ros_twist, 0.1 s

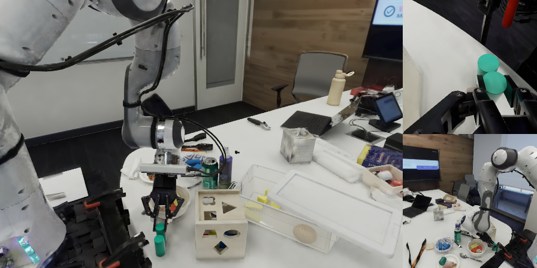R 299 8 66, -43 -61 -67, -82 57 0, 28. Camera 131 -511 636, 46 77 -44, 86 -52 -1

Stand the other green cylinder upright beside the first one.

twist: {linear: {x: 0.002, y: 0.000, z: -0.006}, angular: {x: 0.00, y: 0.00, z: 0.00}}
gripper: {position: 0.001}
